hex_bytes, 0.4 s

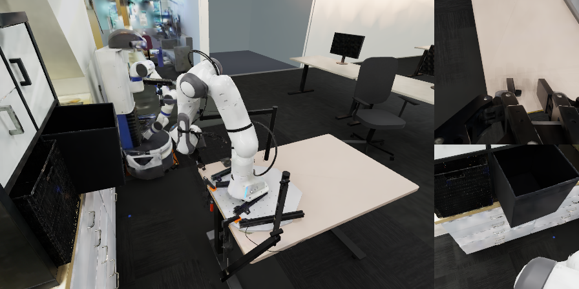R -88 891 1153, 46 88 8, 18 0 -98, 32. Camera 791, 0 53 85, 100 0 0

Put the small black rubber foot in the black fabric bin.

7E480682C8017FE808FFF
